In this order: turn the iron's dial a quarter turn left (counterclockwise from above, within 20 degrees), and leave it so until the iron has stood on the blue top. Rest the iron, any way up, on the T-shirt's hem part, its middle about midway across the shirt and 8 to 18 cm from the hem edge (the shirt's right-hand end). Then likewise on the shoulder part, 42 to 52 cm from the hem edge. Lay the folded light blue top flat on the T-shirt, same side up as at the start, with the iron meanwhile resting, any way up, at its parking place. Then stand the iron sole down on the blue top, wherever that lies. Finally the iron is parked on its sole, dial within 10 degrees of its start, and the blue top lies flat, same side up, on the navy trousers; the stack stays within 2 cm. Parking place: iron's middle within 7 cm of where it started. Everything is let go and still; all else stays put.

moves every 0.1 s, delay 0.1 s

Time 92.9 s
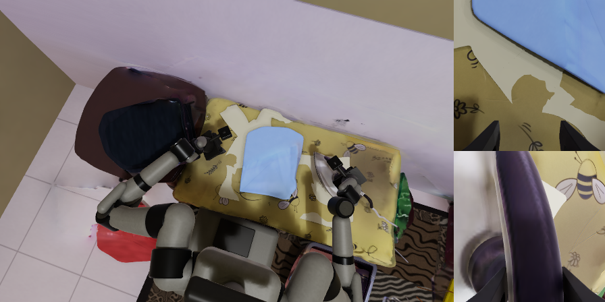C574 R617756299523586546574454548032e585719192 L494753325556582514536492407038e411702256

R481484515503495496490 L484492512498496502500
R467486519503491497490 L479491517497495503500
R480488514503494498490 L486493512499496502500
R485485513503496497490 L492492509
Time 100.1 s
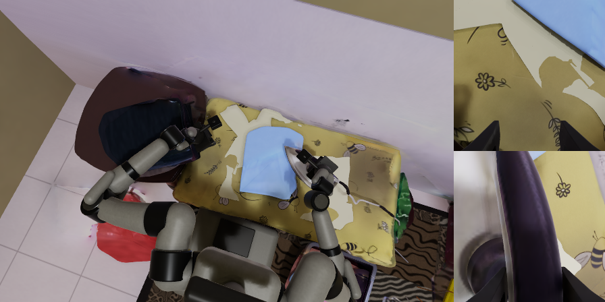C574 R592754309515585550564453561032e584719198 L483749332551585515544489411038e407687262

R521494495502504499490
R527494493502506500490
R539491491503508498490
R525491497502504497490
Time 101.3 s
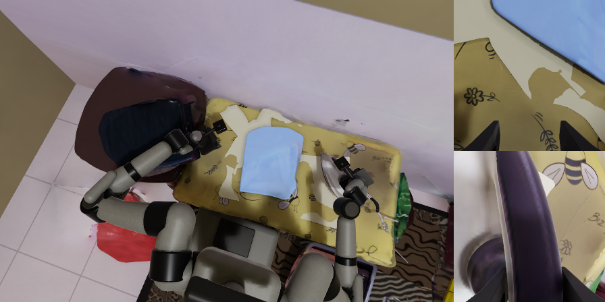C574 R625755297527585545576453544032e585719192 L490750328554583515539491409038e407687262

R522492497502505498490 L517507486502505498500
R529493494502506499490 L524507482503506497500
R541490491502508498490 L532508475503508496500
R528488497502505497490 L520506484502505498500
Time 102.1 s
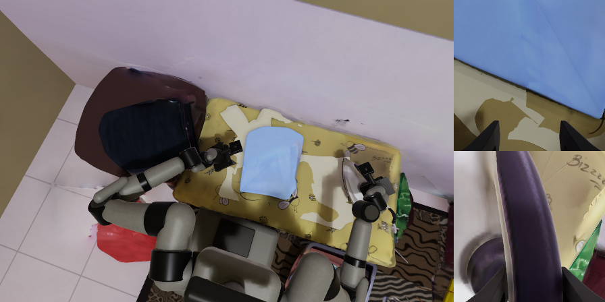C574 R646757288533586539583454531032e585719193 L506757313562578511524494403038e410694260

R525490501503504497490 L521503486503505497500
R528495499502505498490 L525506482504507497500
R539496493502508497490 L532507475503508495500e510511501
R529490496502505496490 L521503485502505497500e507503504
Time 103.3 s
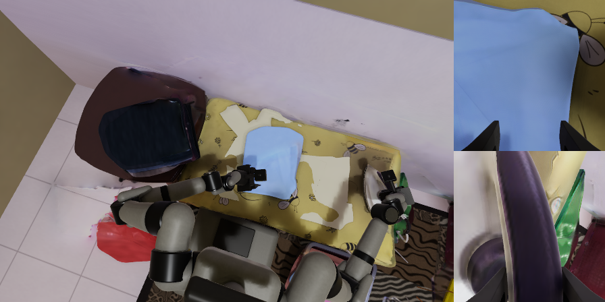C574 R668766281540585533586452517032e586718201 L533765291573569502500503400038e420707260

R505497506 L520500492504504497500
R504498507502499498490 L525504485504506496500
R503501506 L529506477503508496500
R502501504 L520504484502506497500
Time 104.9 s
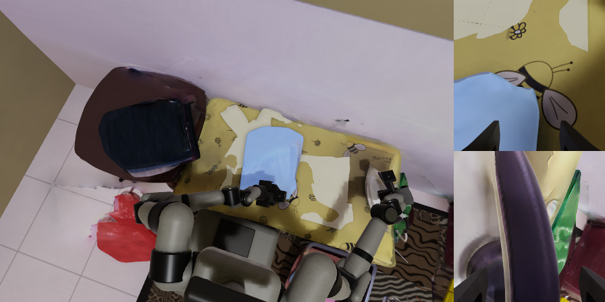C574 R670769282543583535585450516058e586718203 L553770277579562496483515403038e433716259

R499501500 L501500498
hold
hold
hold
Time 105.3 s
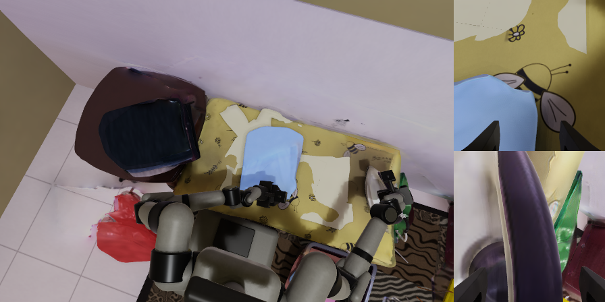C574 R670769282543583535585450516058e586718203 L554770277579561496483515403038e433717259

L501500499
hold
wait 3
L501504501501501500500
L501509502
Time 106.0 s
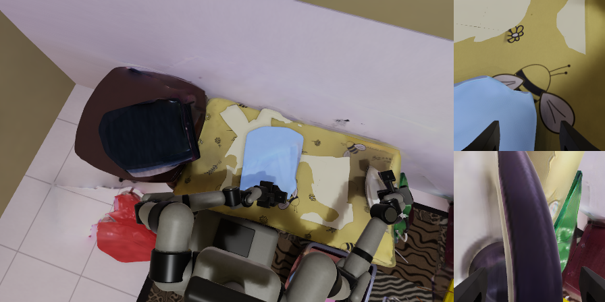C574 R670769282543583535585450516058e586718203 L554770277579561496483515403038e434717259

L501518503
L502524505
L502526507
L502522508
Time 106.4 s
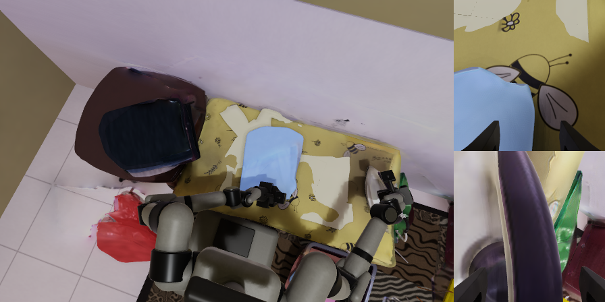C574 R670769282543583535585450516058e586718203 L554778277578562495481515403038e436719258

L503517506
L502510504
L501507504501500499500
L501507504
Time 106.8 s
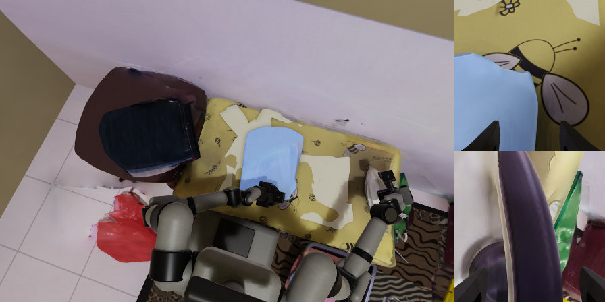C574 R670769282543583535585450516058e586718203 L555784278578562495481515403038e439721257

L500510504
L500508503
L500504504
L500504504e502504495
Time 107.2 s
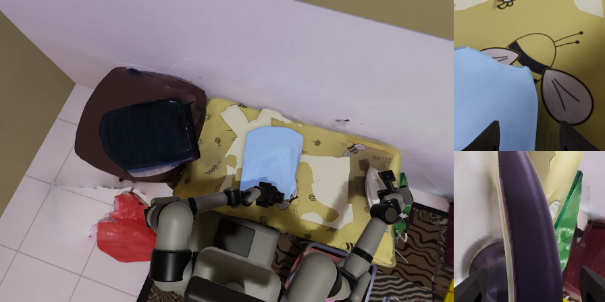C574 R670769282543583535585450516058e586718203 L555788279579562495481516403038e440722256

L500505503e502505494
L500505501
L500504501
L500503504
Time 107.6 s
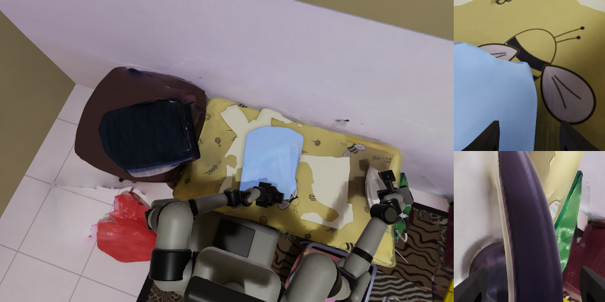C574 R670769282543583535585450516058e586718203 L555790279579561495481516403038e441724254

L500502504500500499462
L500500503500500499462
L498501502500500500476
L498502501500500501491
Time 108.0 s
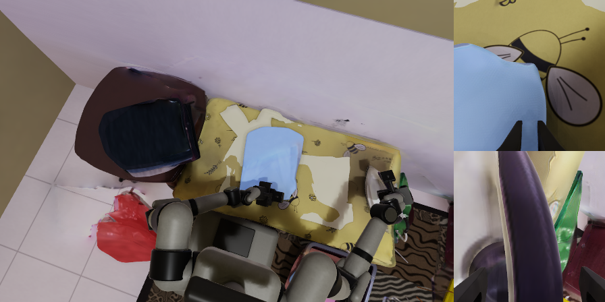C574 R670769282543583535585450516058e586718203 L556790280579560495481517403009e441724254

L498502501500500501491
L499501501500500500491
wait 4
L500495502501500500491
L501489504502500500491
L502477509504500499491
L503467513505499499491
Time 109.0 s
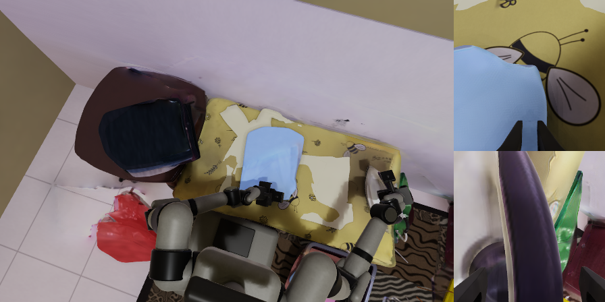C574 R670769282543583535585450516058e586718203 L556788280580560495481517403009e440723255

L505456522507499499491
L506450527507500499491
L506448529507500498491
L505449528506500498491e497491511
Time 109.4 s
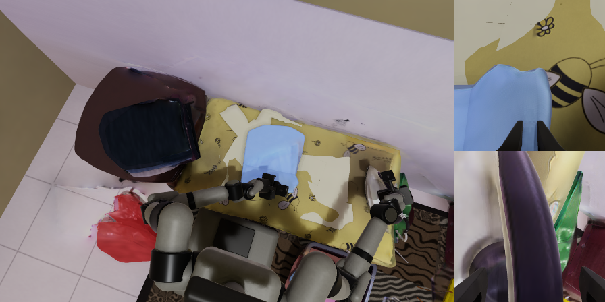C574 R670769282543583535585450516058e586718203 L558771288580560501481526405009e438719260

L505449529506499498491e500493510
L506450528506499499491
L506452531506500499492
L507452536506500498492
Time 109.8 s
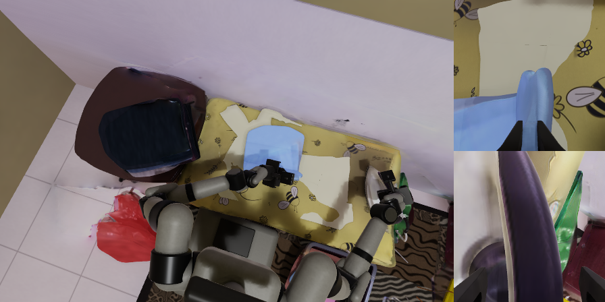C574 R670769282543583535585450516058e586718203 L559753299581559505482534408009e438715265

L509454539505500498491
L511457538504500498491
L511458541504500498491e517491517
L510460541504500498491e518491516
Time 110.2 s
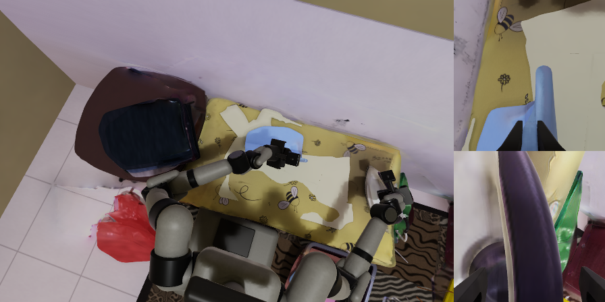C574 R670769282543583535585450516058e586718203 L562736315582557509482540410009e442710273

L509458539505500498491
L508456538505500498491
L505450534506500498491
L502447529506500497491
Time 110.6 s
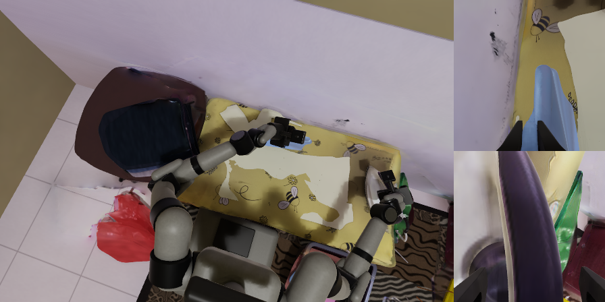C574 R670769282543583535585450516058e586718203 L564723332581556513483545412009e448705279

L499452521506500498491
L498457517505500498491
L498470509503500498491
L498478507
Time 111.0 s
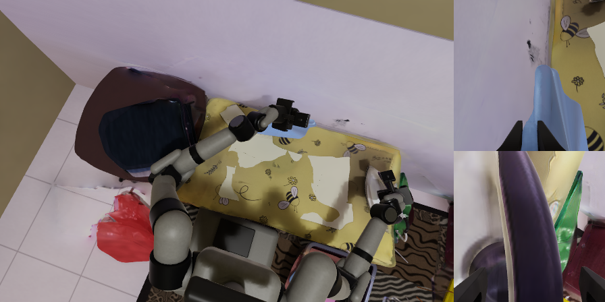C574 R670769282543583535585450516058e586718203 L563706340583554518484552416009e449698283

L500489502
L501493500
L501495500
L501496500
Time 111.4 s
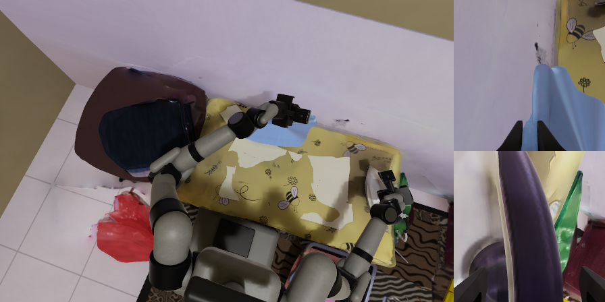C574 R670769282543583535585450516058e586718203 L562703341583553518485552416009e449697284

L500495500
L500495500
L500496500
L501497500
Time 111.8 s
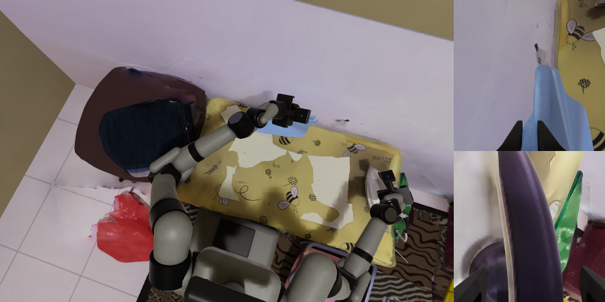C574 R670769282543583535585450516058e586718203 L563702341583553518485552416009e449697284

L501498500
hold
hold
hold
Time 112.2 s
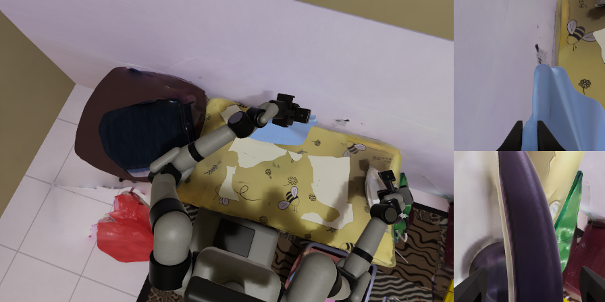C574 R670769282543583535585450516058e586718203 L563702341583553518485552416009e449697284

hold
hold
hold
hold
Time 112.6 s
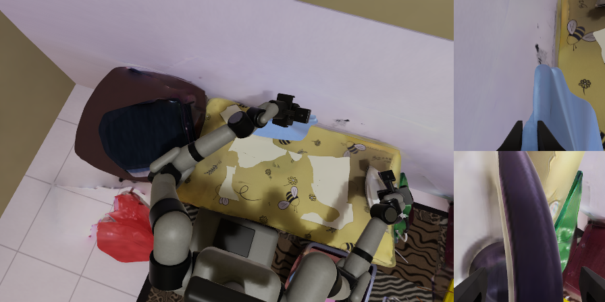C574 R670769282543583535585450516058e586718203 L563702341583553518485552416009e449697284

hold
hold
L494497501
L489494503499498500491
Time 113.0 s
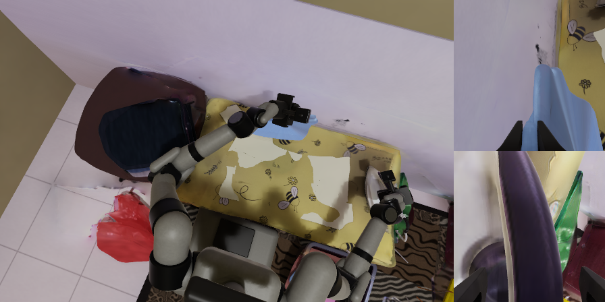C574 R670769282543583535585450516058e586718203 L562702342583552518485552416009e449696284

L477486507497495501491
L468483509494494501491
L458477513493492501491
L453476514492490501491
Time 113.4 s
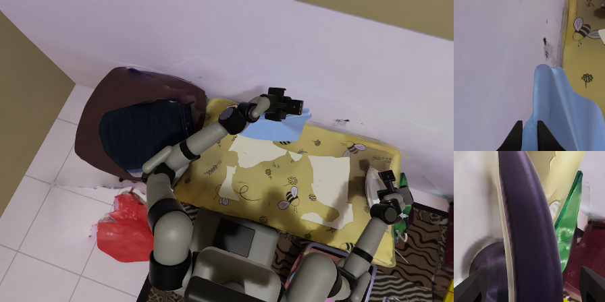C574 R670769282543583535585450516058e586718203 L553694345582553521492548413009e444694284

L452475513492490501491
L452476513492491501491
L452476513492491501491
L452475513492491501491e485489498
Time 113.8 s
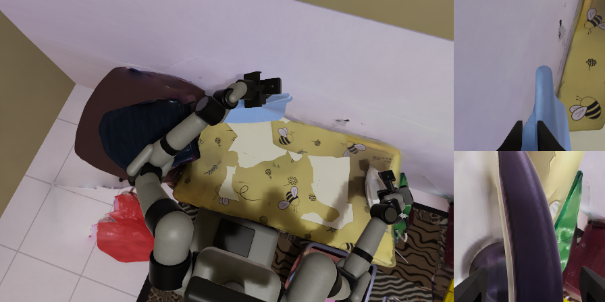C574 R670769282543583535585450516058e586718203 L533683352579555527505538408009e436689284

L460477510494492500491e489490499
L468483507495494500491
L471487506494495501491
L479491505496496501491
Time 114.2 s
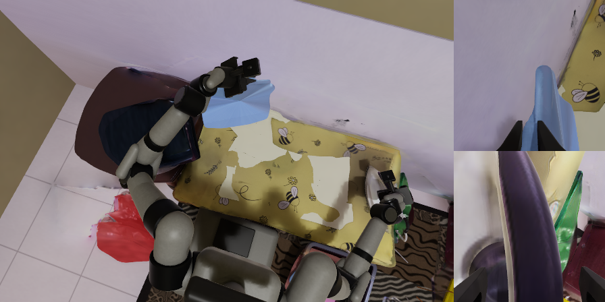C574 R670769282543583535585450516058e586718203 L519674356576557531515532406009e431686283

L477491505498494501491
L472495503497493501491
L463492504497492502491
L478498501498496501491
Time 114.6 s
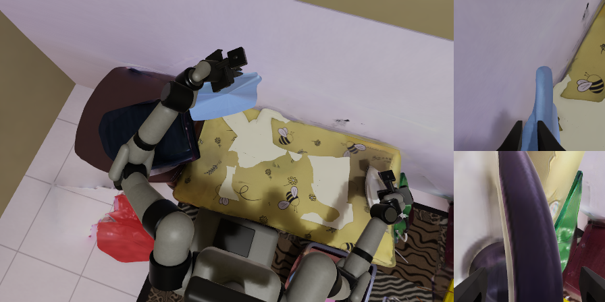C574 R670769282543583535585450516058e586718203 L508669359573558536523528407009e428682282

L479502499499495502491
L472503497500493502491
L461503500500490503491
L475506500499493502491
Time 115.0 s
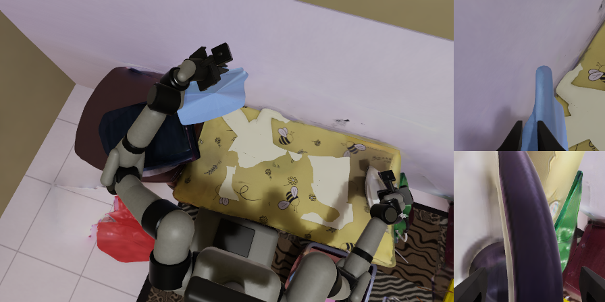C574 R670769282543583535585450516058e586718203 L497665359568559543531530410009e423681280

L477507498499494502491
L470505497500492502491
L461504498501489503491
L476508498500493503491
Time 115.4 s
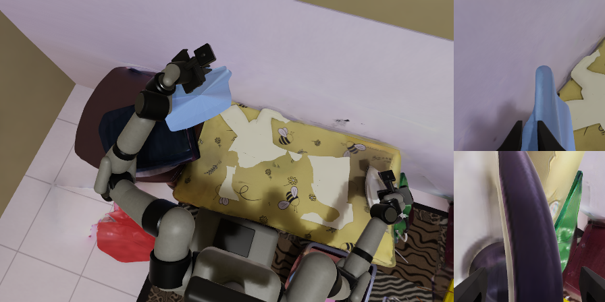C574 R670769282543583535585450516058e586718203 L485665359561560552541532415009e418682276

L476508498500494503491
L469506498500492503491
L461503498501489503491
L477507498499494502491
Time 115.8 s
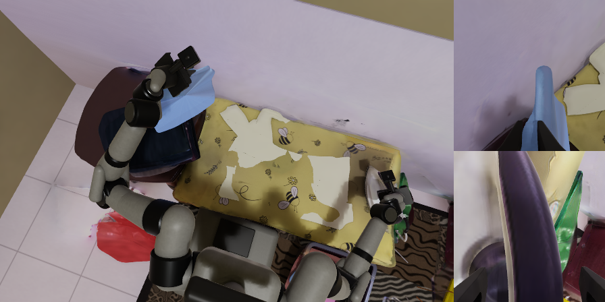C574 R670769282543583535585450516058e586718203 L471666359552560561551535422009e414684271

L476507498500494502491
L468507498500491503491e488501485
L460504499501488504491e487500483
L476508499499493502491
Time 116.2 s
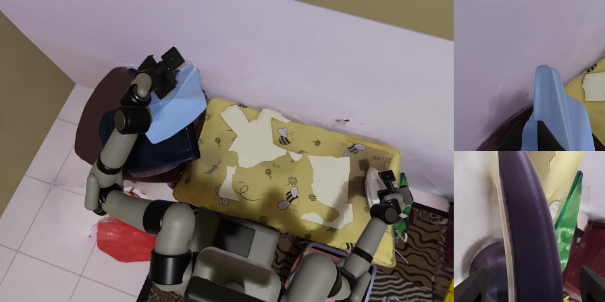C574 R670769282543583535585450516058e586718203 L459665358543560568559539429009e410685266

L475507499500493502491
L467506498501491503491
L460504498501489503491
L475506498500493502491
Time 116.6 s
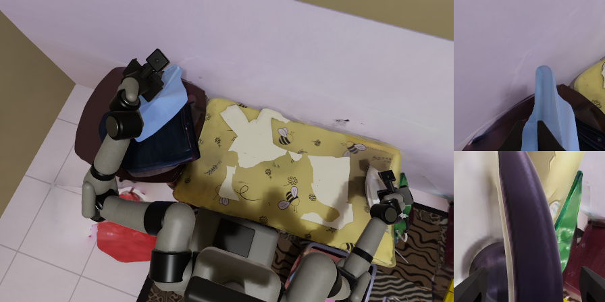C574 R670769282543583535585450516058e586718203 L447665357533559574565542437009e408687262

L475506499500493502491
L467505499500491503491e492499487
L460503499501489503491e492498486
L474505499500493502491
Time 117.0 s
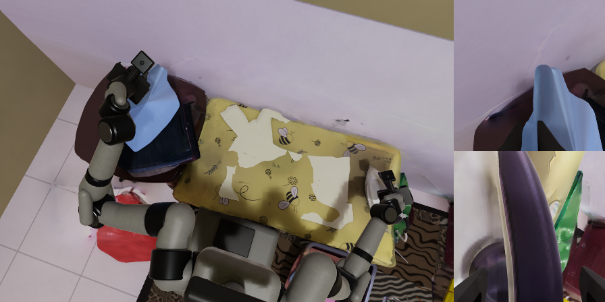C574 R670769282543583535585450516058e586718203 L435666357522558578571546446009e406688258

L475507499500493502491
L467505499500491502491
L459503499501489503491
L473504499501492503491
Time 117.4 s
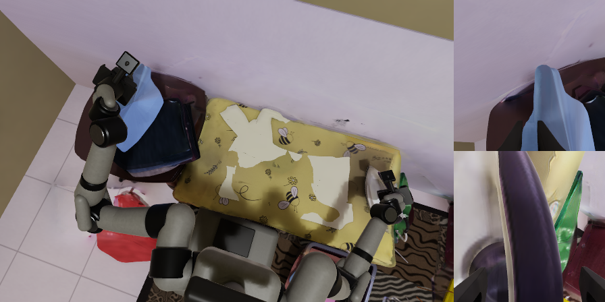C574 R670769282543583535585450516058e586718203 L424666356512557581576548455009e404688255

L474504499501492502491
L466503499501491502491
L458500498502489503491
L472503499501492503491
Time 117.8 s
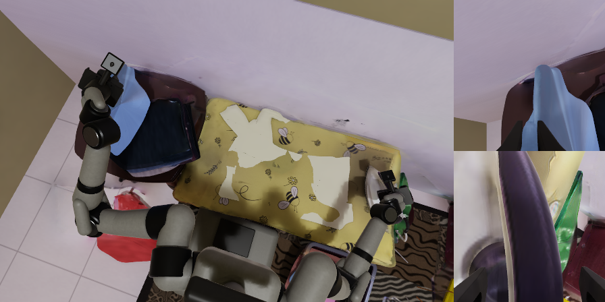C574 R670769282543583535585450516058e586718203 L413667356503556583579549463009e404690252

L474502500501493503491
L466501499501491503491
L458500498502488504491
L473501499502492503491
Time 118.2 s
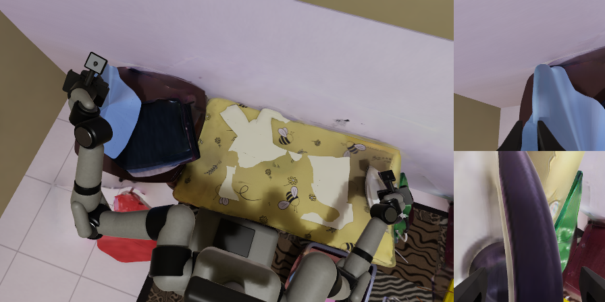C574 R670769282543583535585450516058e586718203 L401667355492554584581552474009e403691251

L474501499501493503491
L466501498502491503491e497498495
L458500497502489504491
L476501499501494503491
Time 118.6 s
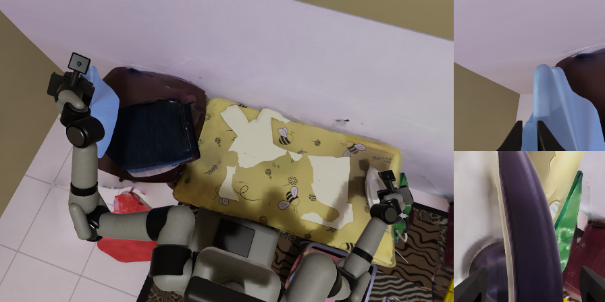C574 R670769282543583535585450516058e586718203 L386666354477550583582556489009e403691249

L477504500500494502491
L468504500501491503491
L464505499501490503491
L480510500503492502491
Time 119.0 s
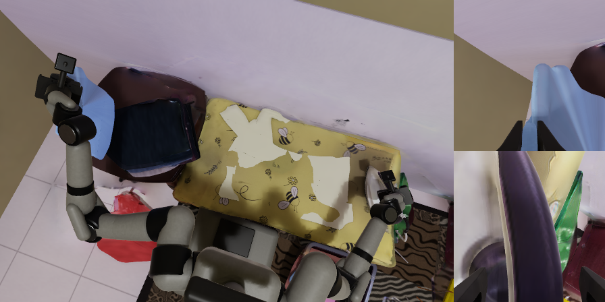C574 R670769282543583535585450516058e586718203 L376667354468549581582558497009e403691249

L490514501504493501491
L509524503502498498491
L522524503502501497491
L527522503502502497491
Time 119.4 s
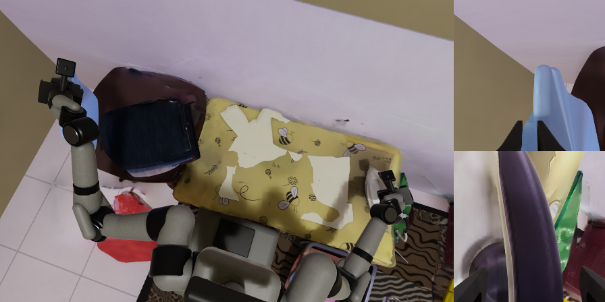C574 R670769282543583535585450516058e586718203 L373674355461545580581558506009e405697249

L527523503502502496491
L528525503502501496491
L530525504501502496491
L521518503500502497491
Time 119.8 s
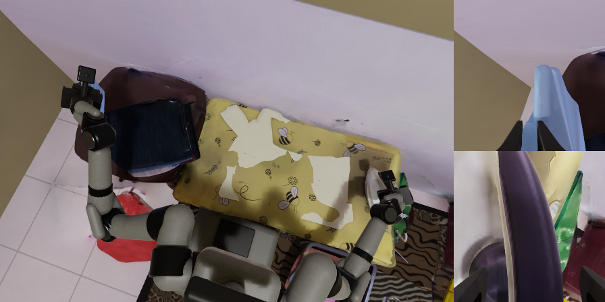C574 R670769282543583535585450516058e586718203 L382681356464543583583555507009e409704249

L520516502501501497491
L525519502502500497491
L533526504501502496491
L520519502500501497491
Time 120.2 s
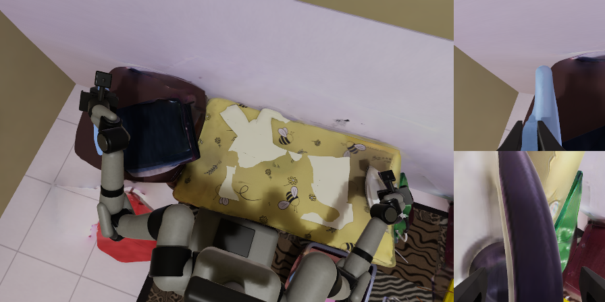C574 R670769282543583535585450516058e586718203 L394689357468543584586551506009e414710249

L519517502500501497491
L523520502500500497491
L531528503500501496491
L519519501500500497491
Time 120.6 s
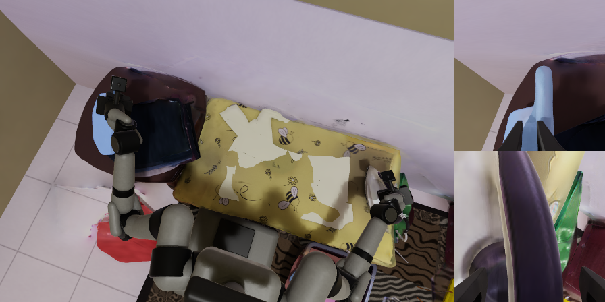C574 R670769282543583535585450516058e586718203 L402695358471544585587548505009e418715249

L518518502500500497491
L521521503500499497491
L529530503499501495491
L517519501
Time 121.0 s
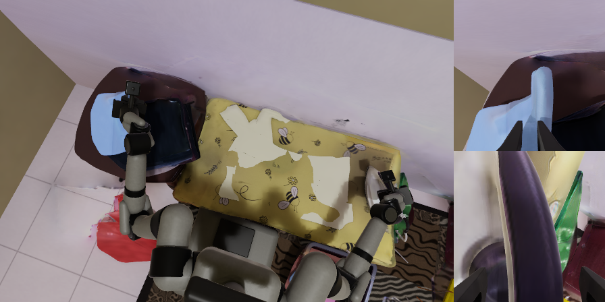C574 R670769282543583535585450516058e586718203 L412706359474546585590542505009e425721249

L515519500500499498491
L521523502500499498491
L530530503499500495491e515511496
L517519502e507506497
